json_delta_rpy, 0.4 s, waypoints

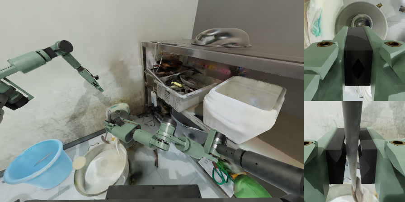R 472 236 725, 55 81 -22, 82 -57 -8, 10. L 794 402 746, 24 -31 -92, -81 -59 -1, 0. Base. Camera 102 -3 1123, 81 1 -58, -1 -100 -2

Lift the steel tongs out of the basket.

{"right": {"position": {"x": -0.1, "y": 0.2, "z": 0.1}, "rotation": {"roll": 0.0, "pitch": 0.0, "yaw": -0.1}, "grip": 0.00}, "left": {"position": {"x": -0.2, "y": -1.0, "z": -0.1}}, "base": {"forward": 1.3, "left": 11.8, "turn_left": 2.0}}
